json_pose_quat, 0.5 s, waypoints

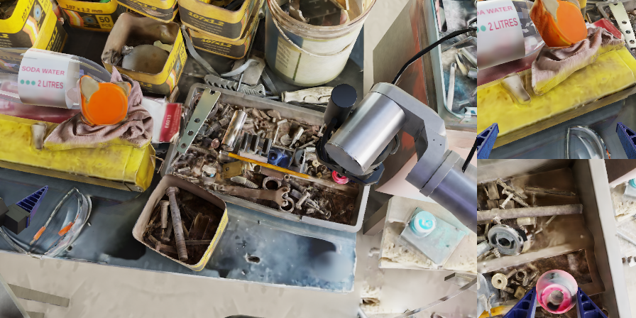R 454 -150 47, 17 -6 -98, -39 -92 -1, 35. L 344 406 174, 75 -33 -58, -41 -91 -1, 103. Camera 130 13 949, 34 4 -94, 12 -99 0
{"right": {"position": [0.454, -0.150, 0.047], "rotation": [0.015, 0.976, -0.201, 0.089], "gripper": 0.035}, "left": {"position": [0.344, 0.406, 0.174], "rotation": [0.090, 0.867, -0.190, 0.451], "gripper": 0.103}}

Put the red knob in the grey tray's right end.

{"right": {"position": [0.458, -0.151, 0.034], "rotation": [0.016, 0.975, -0.201, 0.089], "gripper": 0.032}}
